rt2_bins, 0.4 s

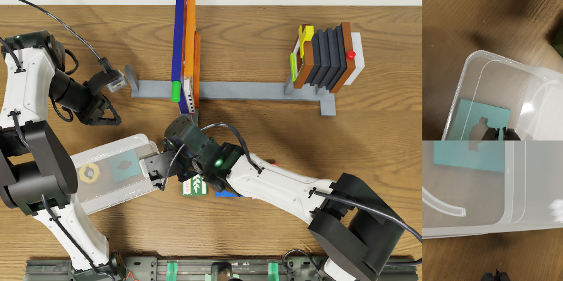R 268 132 95, 32 59 -75, 79 27 55, 0. L 331 246 137, -14 -56 -81, -68 -54 49, 0. Camera 22 31 890, 33 -1 -94, 0 -100 1

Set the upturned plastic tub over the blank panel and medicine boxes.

0 128 127 128 129 130 130 255 137 129 135 129 143 179 255
